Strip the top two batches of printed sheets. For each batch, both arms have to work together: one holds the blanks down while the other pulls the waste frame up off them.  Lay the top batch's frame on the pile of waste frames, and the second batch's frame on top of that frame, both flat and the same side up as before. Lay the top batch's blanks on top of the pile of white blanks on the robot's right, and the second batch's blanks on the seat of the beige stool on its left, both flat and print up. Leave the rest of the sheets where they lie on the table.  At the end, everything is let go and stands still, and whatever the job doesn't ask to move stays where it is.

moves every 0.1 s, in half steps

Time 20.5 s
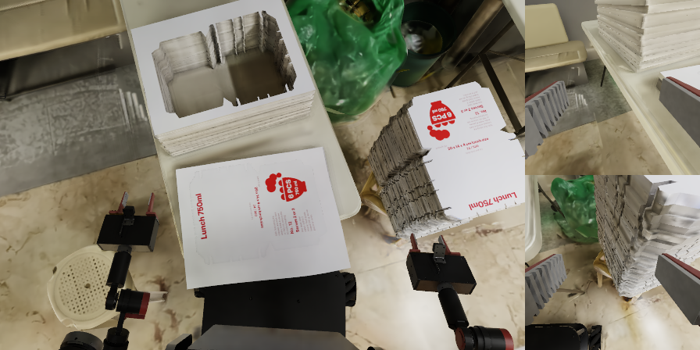C575 R609768275507562578600499492070e614750152 L405765307504534594600502495070e398755168

L507502505499502498500e500504506
L533502519499506493500e502512524
L563508536498510486500e501524547
L593508552496516483500e499532572
L617504563494522481500e500534595
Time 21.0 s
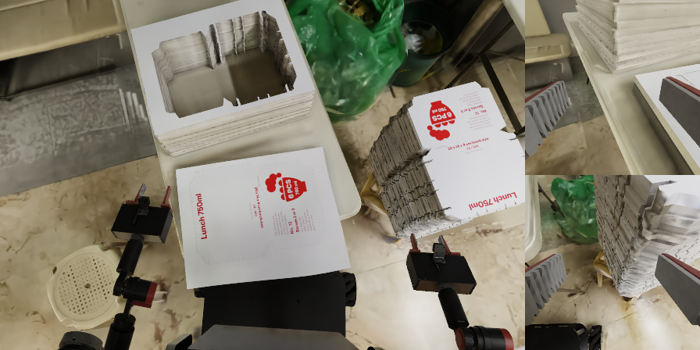C575 R609768275507562578600499492070e614750152 L419769315516538591599492486070e397760180

L640500567492526481500e500532613
L655492564490530485500e499526630
L662486556489536491500e499514640
L663482545489538496500e499502646
L649480535488538505500e500488650
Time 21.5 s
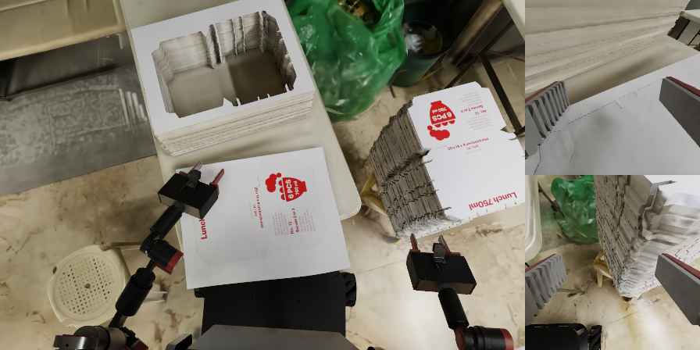C575 R609768275507562578600499492070e614750152 L460770329545547576589480459070e397764214

L632484521489538515500e501474645
L605486515490532519500e501460636
L582488509493528522500e499452625
L556490510494524524500e499446609
L535492510494518524500e503446592
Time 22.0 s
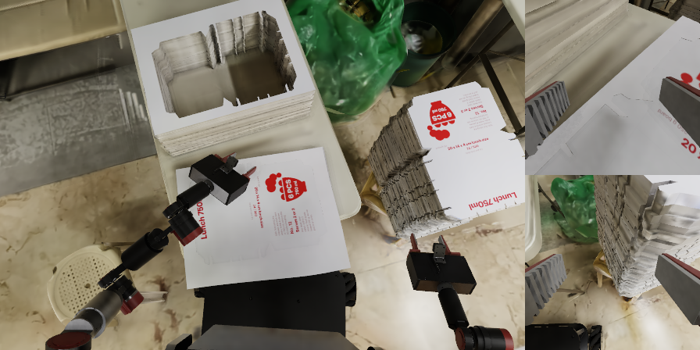C575 R609768275507562578600499492070e614750152 L482769332551565556578492438070e396754247

L519492510497512524500e503452574
L509492508499508517500e502462551
L507492505499506508500e501478528
L507494502e502492511
L507494499
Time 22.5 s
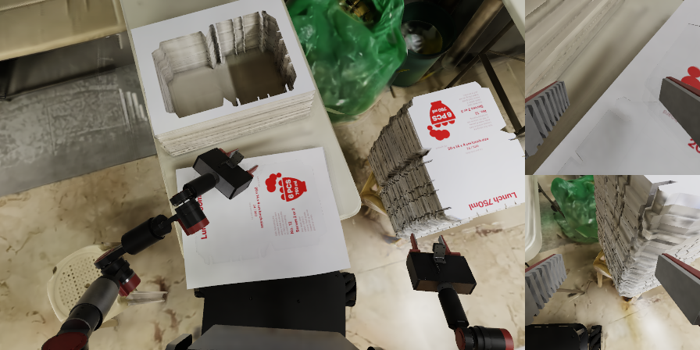C575 R609768275507562578600499492070e614750152 L483769334546572552575499434070e396746257

L509494498
L509496498
L507496499
L504496499
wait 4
L501504502500500500460
L504506502500500500460
L505506503500500500460
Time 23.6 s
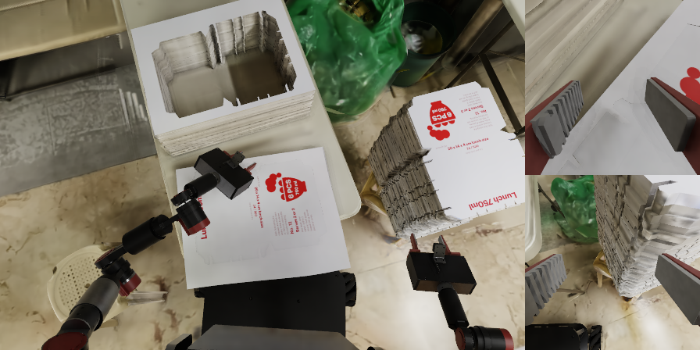C575 R609768275507562578600499492070e614750152 L484769334547571552575500434042e397746257

L505508503500500500460
L504508502500500500464
L504506502500500500476e512510490
L503508503500500500488e512510490
L504508502
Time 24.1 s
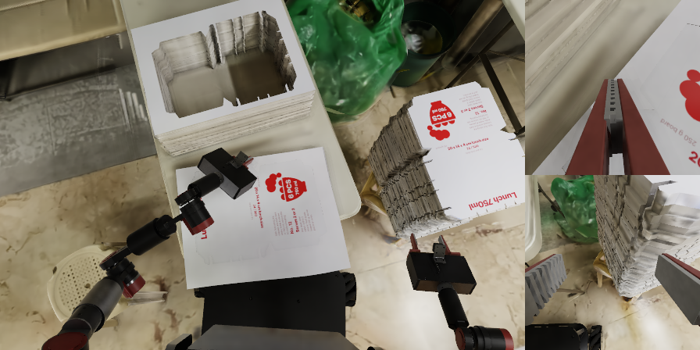C575 R609768275507562578600499492070e614750152 L486771334547571552574500433000e399747257

L504508502
L505508503
L505508503
L504506502
L504506502
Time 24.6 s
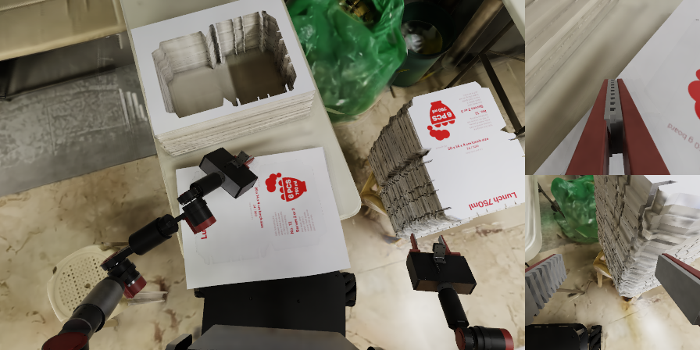C575 R609768275507562578600499492070e614750152 L486773335547571552575500433000e400748256

L504508502
L504508502
L503508503
L504506505
L504506502e510506494
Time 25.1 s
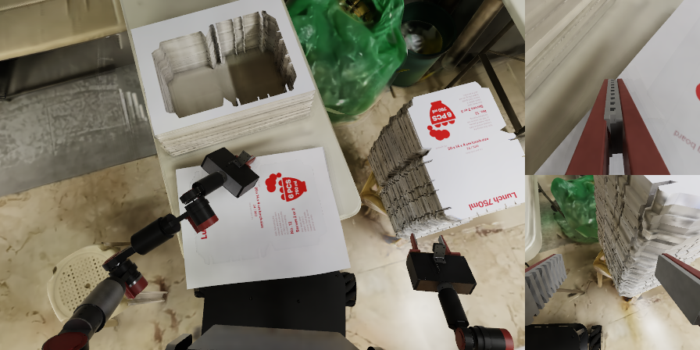C575 R609768275507562578600499492070e614750152 L487775336547571552575500433000e401748256

L503506500e508508491
L500508500
L500510500
L500510500
L500508500
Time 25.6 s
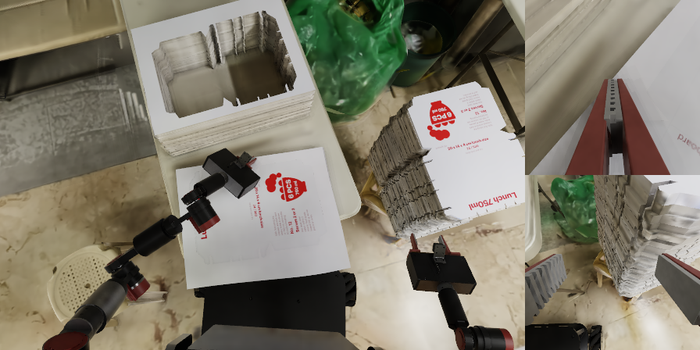C575 R609768275507562578600499492070e614750152 L488777336547571552574500433000e402749255

L500508500
L500500500
L500500500
hold
L499500498
L499498498
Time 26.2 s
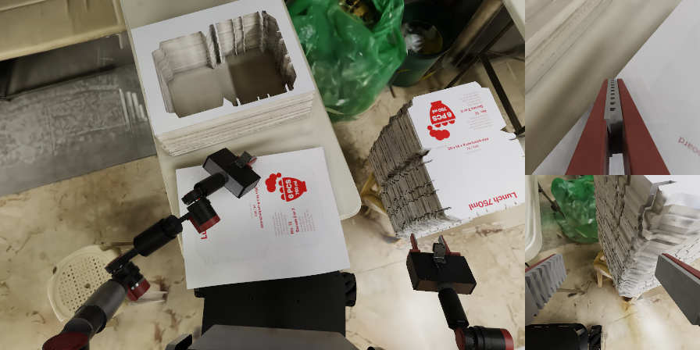C575 R609768275507562578600499492070e614750152 L488777336547571553575500433000e402749255

hold
hold
hold
L498496510
L497494521
L497492527
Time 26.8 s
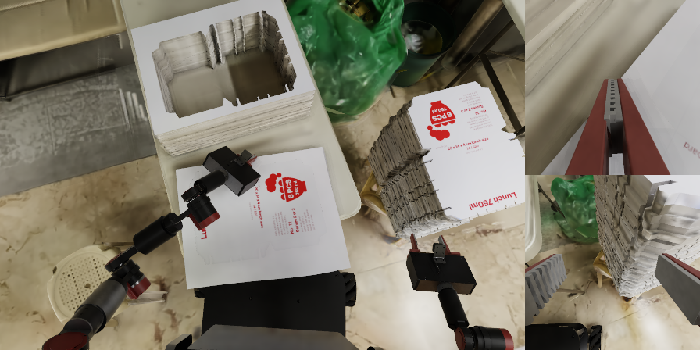C575 R609768275507562578600499492070e614750152 L488777338547571552574499433000e402748256

L497492524
L497500524
L497506524
L500512506500502500500
L502518490500506500500
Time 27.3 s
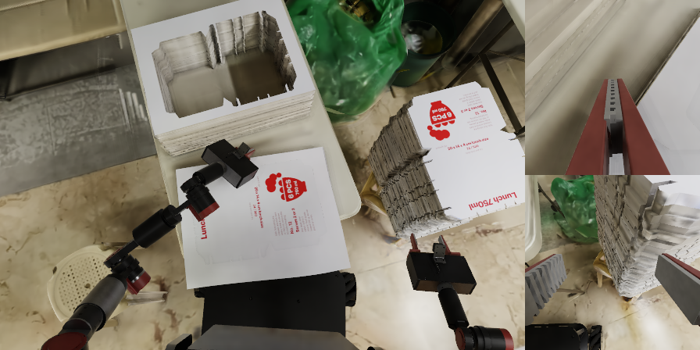C575 R609768275507562578600499492070e614750152 L487778343547571552574500432000e402746258

L503512479500508500500
L503504473500510500500
L505502472500512500500
L505502469500512500500
L504502470500510500500
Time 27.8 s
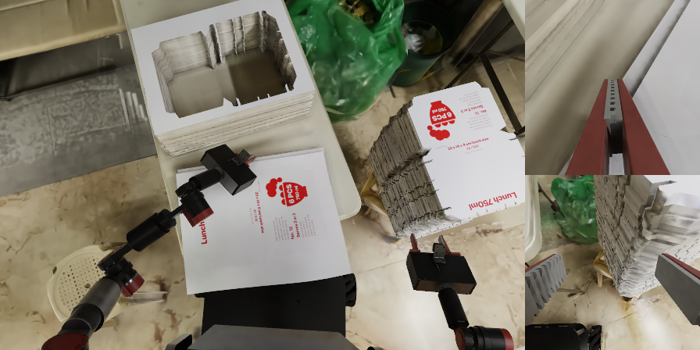C575 R609768275507562578600499492070e614750152 L487778337552570548567501426000e397747257

L504504470499510498500
L505502475499508498500
L503502476498508501500
L505504472498510501500
L505502469500512500500
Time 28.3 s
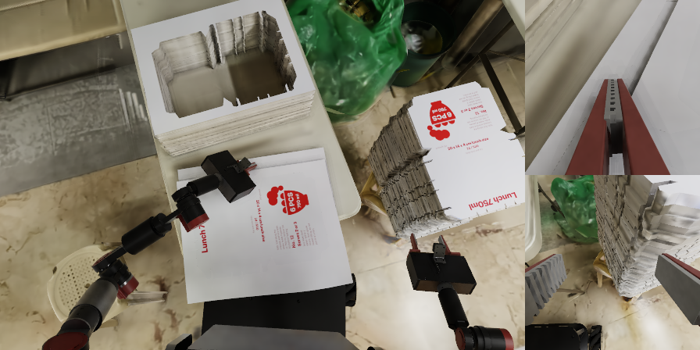C575 R609768275507562578600499492070e614750152 L488778331556570543560501420000e394747255

L505502469500512500500
L504504470499510498500
L504502470499510498500
L503502476498508501500
L505502478498510501500
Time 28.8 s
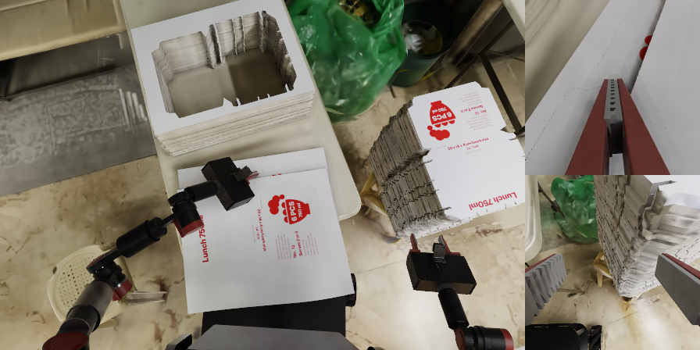C575 R609768275507562578600499492070e614750152 L490778324560570538553501415000e391747254

L505502472500512500500e499508490
L505502469500510500500e500512484
L505502469497510500500
L505502469497512500500
L504502468500512500500
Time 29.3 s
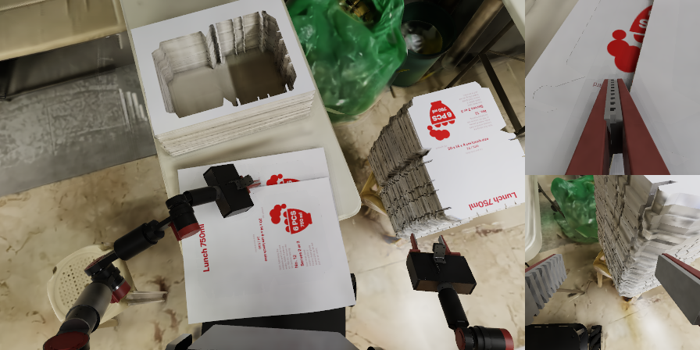C575 R609768275507562578600499492070e614750152 L491778317564570531543501410000e389748253

L503502476500508500500
L503488485497506500500e504502499
L502472487500506500500e507498505
L501472486500506500500
L500474484
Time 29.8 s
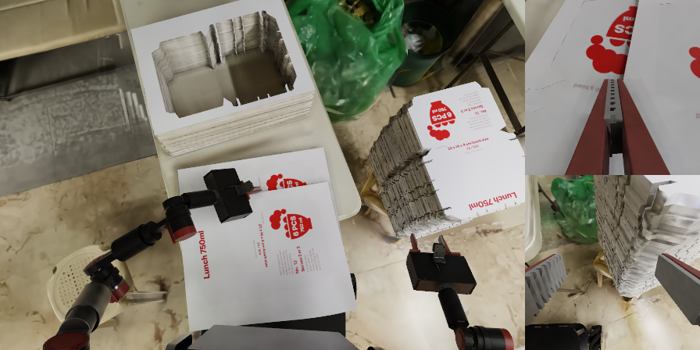C575 R609768275507562578600499492070e614750152 L492774311566571526537500407000e389747253

L498460454500512500500
L497446423500522500500
L498442415502522499500
L496442416500522500500e496498501
L496468453500512500500e506502500
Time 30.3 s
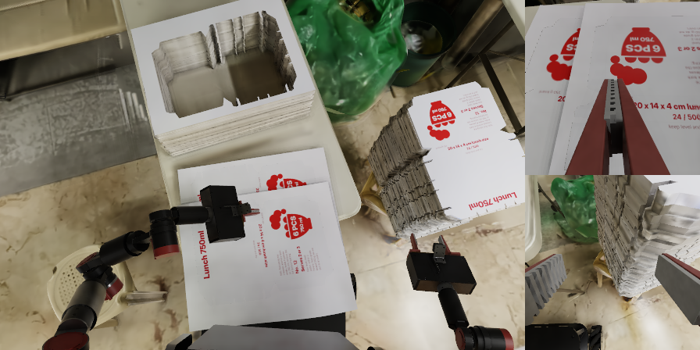C575 R609768275507562578600499492070e614750152 L491761292569571514520499402000e385745255

L499494490
hold
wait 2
Re502498499
R498502501503502503500e503494495
R494502502505502506500e507490486
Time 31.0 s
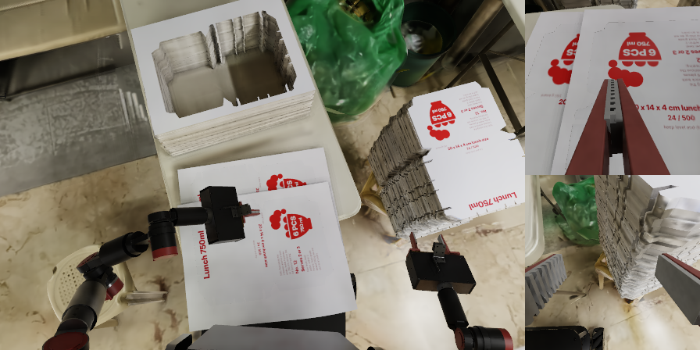C575 R609768275506560580600501491070e615749151 L491760291570570514520500402000e386745255

R493504504506502510500e510484481
R490506503509504513500e513480475
R487506500510504515500e516474470
R483506499511504519500e518468469
R482508494511506522500e521464466
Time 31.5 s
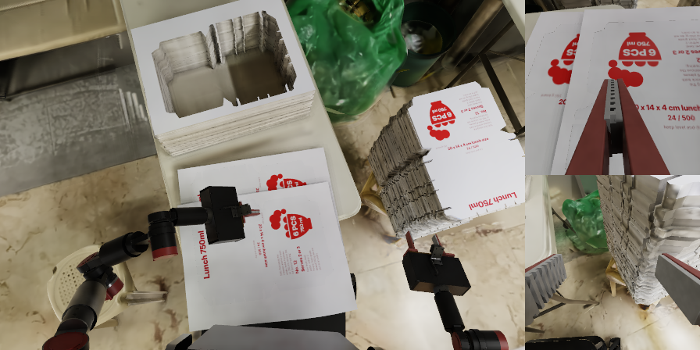C575 R606769276501553585598516488070e619743144 L491760291570570514520500402000e386745255

R478510490511506525500e522460465
R477508486512504526500e522456465
R475506480512504529500e524452464
R472506474512504532500e525450468
R473506468510502533500e524448469
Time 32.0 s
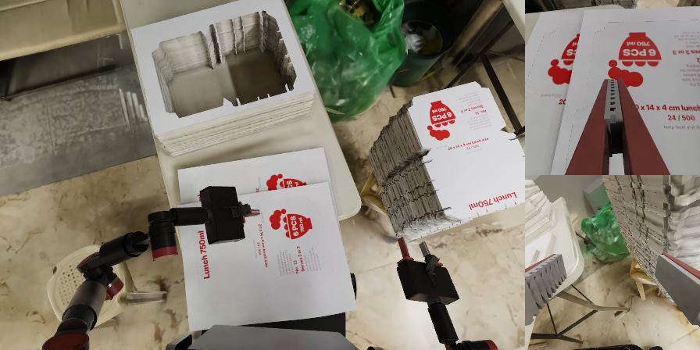C575 R599770271492542590589544488070e625731135 L491760291570570514520500402000e386745255

R474502464510502533500e525448473
R476500460509502535500e524448476
R475498456507500533500e523448480
R478494456505502533500e521450482
R479492454503502531500e519454486
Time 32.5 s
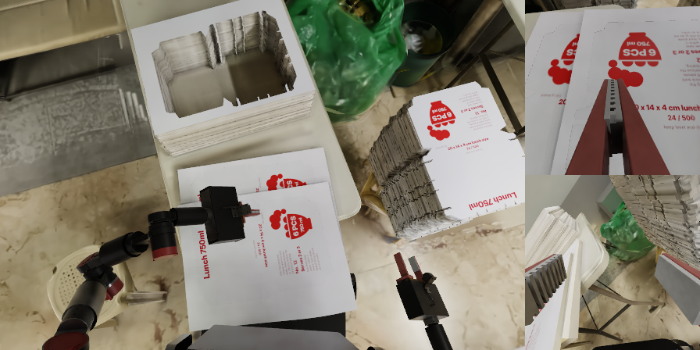C575 R593769260482532593571570490070e631718130 L491760291570570514520500402000e386745255

R483492456505500530500e519456489
R488492458504500526500e516460491
R489490462503500521500e515466493
R490490469501500520500e512472495
R493492477502500514500e509480498
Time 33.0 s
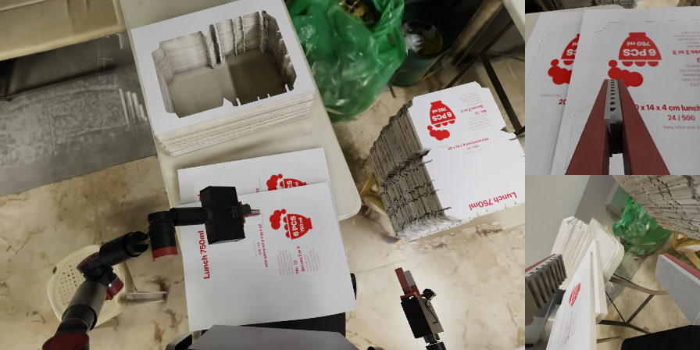C575 R590767251476524594554584492070e635709128 L491760291570570514520500402000e386745255

R495496485501500507500e506488498
R498500494e503494500
hold
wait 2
R497498497
hold
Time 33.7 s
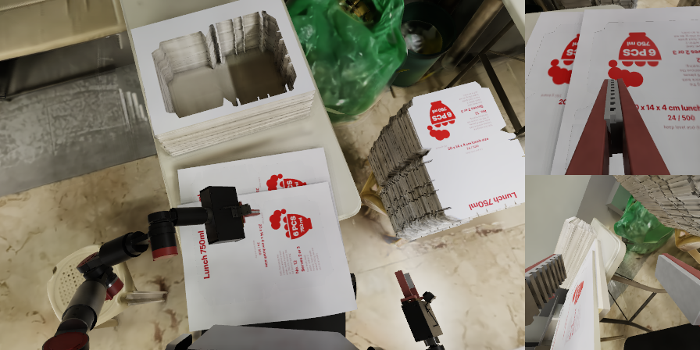C575 R590767250476524594553585492070e634709127 L491760291570570514520500402000e386745255

hold
R496508493498500504500e496504498
R482530476499504511500e478516493
R457554456501508520500e454534487
R417564434504506529500e434546485
R374560418504502536500e422550486
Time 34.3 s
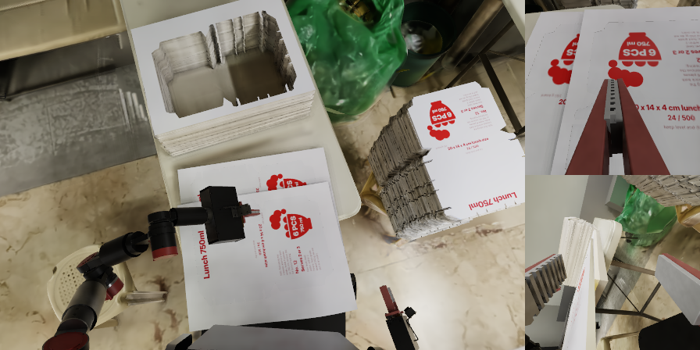C575 R576779238476519595536593491070e625715125 L491760291570570514520500402000e386745255

R342544409504496541500e416552491
R324516409507490544500e419548498
R329490415508488540500e426542503
R359476431507488533500e440530504
R414476461505492522500e464518504
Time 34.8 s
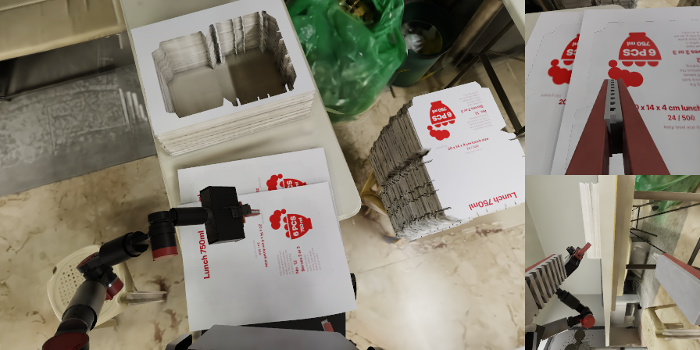C575 R536780216463502593502600498070e607726124 L491760291570570514520500402000e386745255

R467490486504496507500e486508502
R495498497
hold
hold
hold
R488500532e491514508
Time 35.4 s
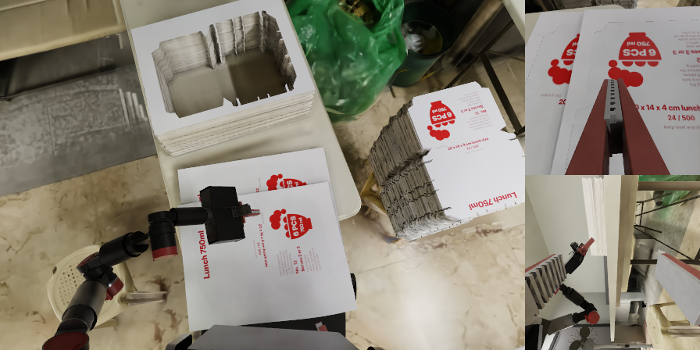C575 R533780217462501593500600499070e605727125 L491760291570570514520500402000e386745255

R464500589e473542523
R460496601e468546527
R481494551e483524514
R498496510
hold
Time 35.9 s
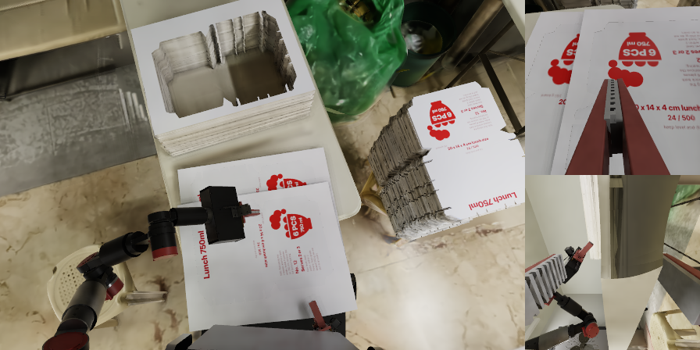C575 R528779231462500593500600500070e600734129 L491760291570570514520500402000e385746255

hold
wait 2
R500500500500500500460 L498510494
R499500498500500500460 L494522490
R500500500500500500460 L492526488
R500500500500500500460 L492524488
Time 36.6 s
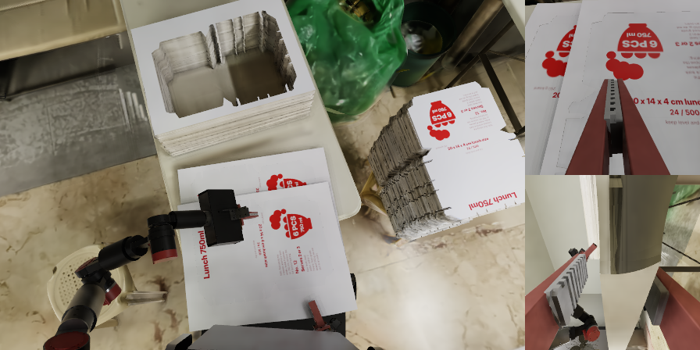C575 R528779231462500593500600500030e600734129 L490764290569571515521500402000e384747251

R500500500500500500464 L492524488
R500500500500500500476 L492524488e505520472
R500500500500500500489 L494526490498502501500e506522471
R500498500500500500492 L495522488
R500500500500500500493 L495520491
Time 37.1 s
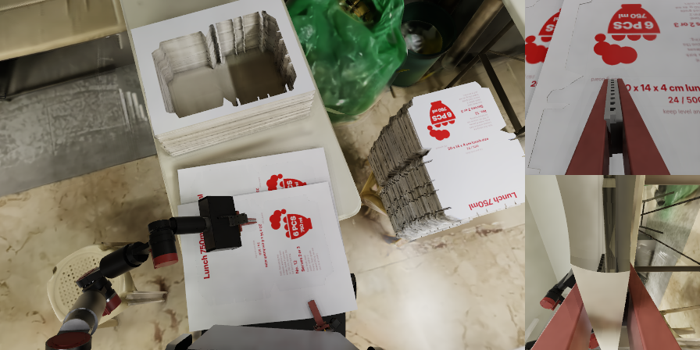C575 R528779231462501593500600499008e600734129 L488770287569571513519500402000e383751245

R500500500500500500493 L496526493
L496528493
L495528491
L496516495
L499514498
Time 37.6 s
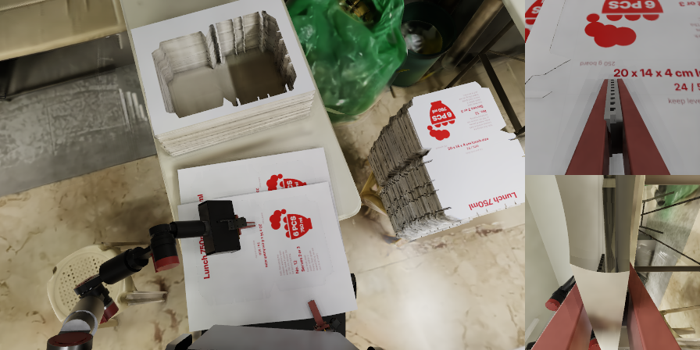C575 R528779231462501593500600499008e601733129 L487776285569571513519500402000e382753241

L500522500e507512481
R498490501497500500493 L500516500e510512484
R498482501494500500493 L500504500
R500478500
R502474499
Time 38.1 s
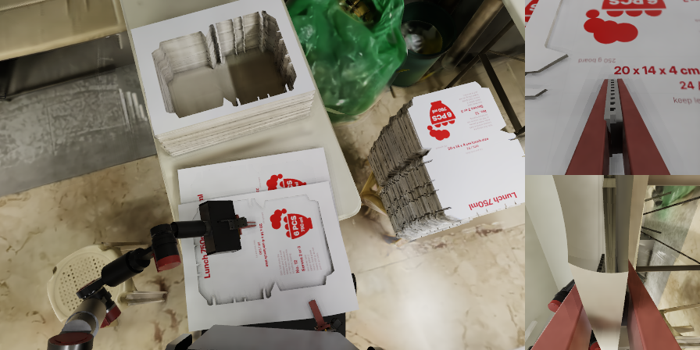C575 R528776231462504593501600497008e601731127 L488778285570570514520500402000e383755238

R500484497
R499484498505500503493
R500474500510500502493
R500478500507500502493
R497462539503498503493 L493460519
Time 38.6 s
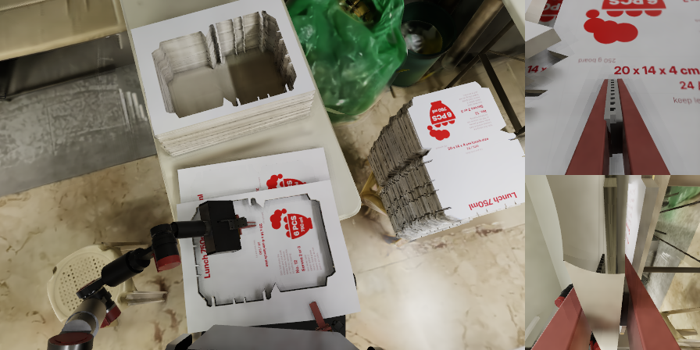C575 R527770232462500592502600501008e602731127 L487777286569571513519499402000e382754240

R493442577501494502493 L487416537
R493434590501492502493 L481402545503496497500
R493438587500492503493 L477400546505492496500
R493436587500492503493 L464404544505488493500
R493434590501492502493 L457406542506484489500
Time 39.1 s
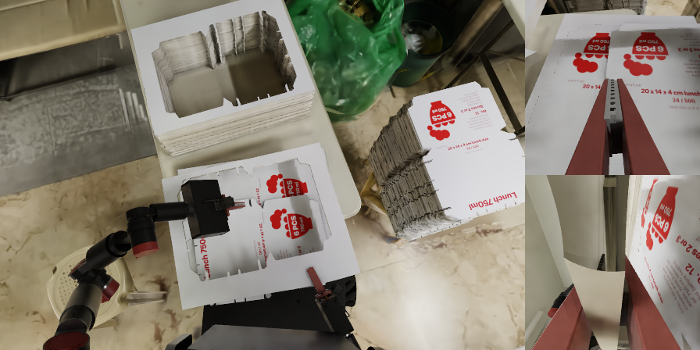C575 R525754256455500589502600501008e605740136 L480752297571568520527501404000e380745252

R496434578501494502493 L451410542506480489500
R498434565500496503493 L450412540506480489500
R499436551500496503493 L450412540505480488500
R498434541 L450410540505480488500
R498434541500496503493 L449412539506480489500
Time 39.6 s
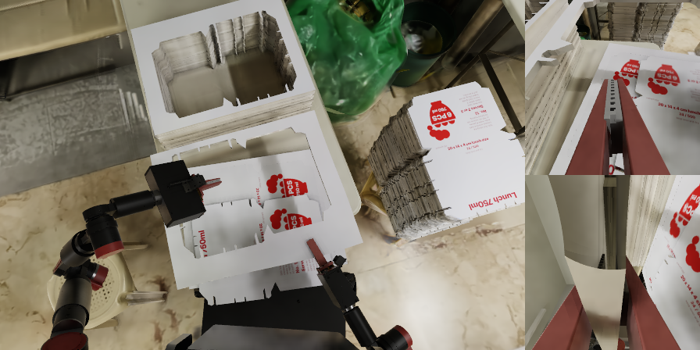C575 R524737271451499587501600501008e602752150 L466728308572559537545501411000e373738256

R498434544 L447412540508480488500
R494434555 L449412539508480488500
R490434564 L449412539506480489500
R488432569 L449410539505480488500
R488432571 L449410539505480488500
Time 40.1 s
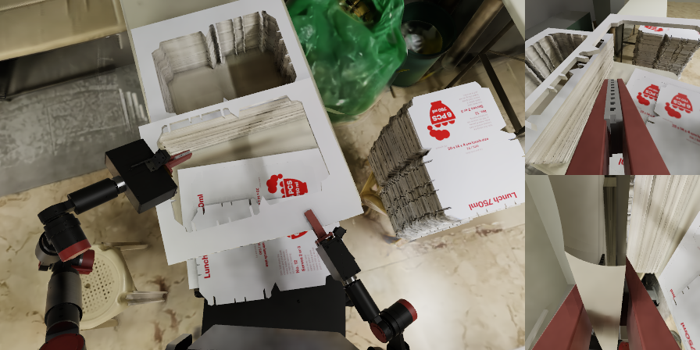C575 R522720287450500587501600501008e589762170 L452704319569548554562500421000e368729260

R493458541 L471450522505488493500
R499486508 L495486504
hold
hold
hold
hold
